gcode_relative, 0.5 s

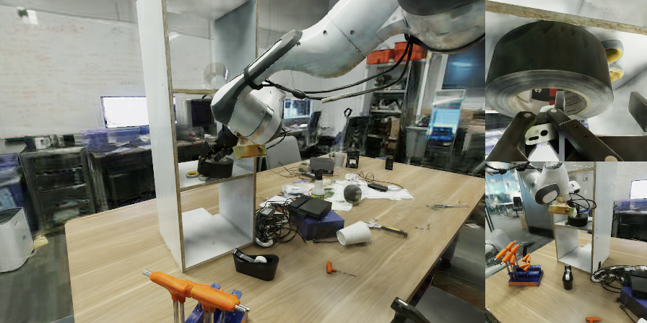R 790 73 380, 66 26 -70, -25 96 12, 69. Camera 83 437 590, 78 -56 -26, -58 -81 0

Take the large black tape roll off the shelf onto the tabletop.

G91 G1 X4.0 Y1.8 Z-9.8 A0.0 B0.0 C0.0 S67.4
